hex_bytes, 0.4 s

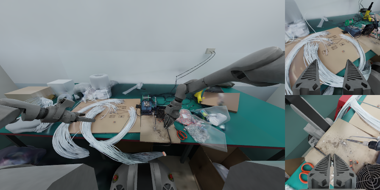R 201 542 460, -28 94 -19, -57 0 82, 11. L -403 442 455, 35 71 62, 88 0 -48, 119. Base. Camera 586, 1 47 88, 100 -1 0

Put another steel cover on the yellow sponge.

7C882071F7D67F38EFF0C80080080080080080001A800800800
